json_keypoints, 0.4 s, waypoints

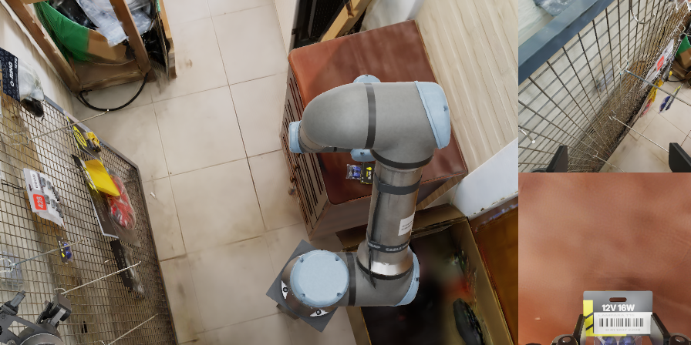R 143 -662 46, 0 0 -100, -97 25 0, 57. L 374 143 613, 48 -2 -88, -2 -100 1, 87. Camera 42 -67 1764, 14 -20 -97, -83 -56 0
{"right": {"points": [142.9, -662.7, 165.6, 180.2, -672.2, 45.5, 105.3, -652.6, 45.7]}, "left": {"points": [316.0, 146.1, 717.8, 372.7, 89.9, 613.4, 374.8, 197.0, 611.8]}}

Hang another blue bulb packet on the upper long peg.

{"right": {"points": [252.6, -628.0, 231.1, 300.0, -627.4, 114.3, 224.1, -638.2, 108.8]}}
